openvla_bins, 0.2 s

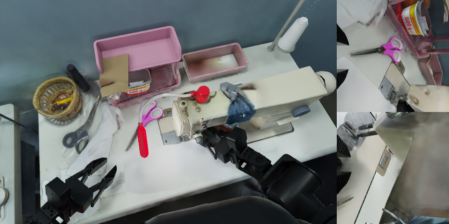R 112 69 741, -65 -38 66, 69 -67 29, 20. L -185 168 644, 51 -47 72, 82 53 -23, 34. Camera 726, 0 -40 -91

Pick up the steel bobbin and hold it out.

129 129 128 128 128 128 0 129 128 128 128 128 128 95
